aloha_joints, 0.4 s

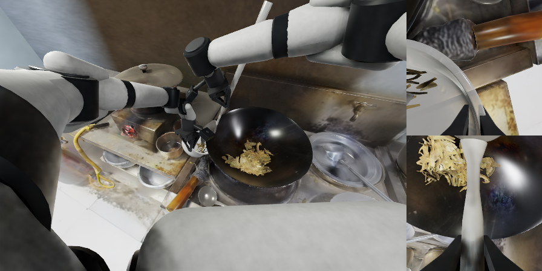R joints -91 8 -84 -81 -13 62 -96, 515 -28 360, 2 -41 -91, 100 5 0, 16. L joints -72 25 -88 -66 6 -11 -77, 461 111 179, -37 1 -93, -71 65 29, 7. Torso joints 689. Base. Camera 65 55 678, 68 0 -73, -3 -100 -3
[-1.255, 0.435, -1.540, -1.153, 0.112, -0.191, -1.343, 0.08, -1.586, 0.132, -1.467, -1.410, -0.223, 1.087, -1.676, 0.17, 0.689, 0.000, 0.000, 0.000]

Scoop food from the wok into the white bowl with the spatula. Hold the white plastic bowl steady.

[-1.254, 0.437, -1.537, -1.150, 0.110, -0.198, -1.345, 0.00, -1.587, 0.150, -1.456, -1.430, -0.224, 1.091, -1.664, 0.00, 0.689, 0.000, 0.000, 0.000]
